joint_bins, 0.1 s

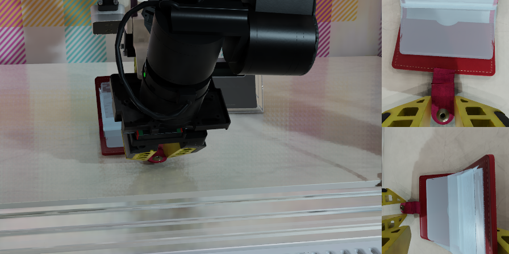R joints 40 130 102 -71 -36 -50, 246 28 62, -48 38 -79, 87 6 -49, 61. L joints -85 108 56 -41 -40 -94, 130 28 17, 63 10 -77, 15 -99 -1, 19. Camera -373 65 197, 94 -14 -30, -14 -99 0

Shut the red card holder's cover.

126 121 118 134 124 128 128 128 128 128 128 128 128 0
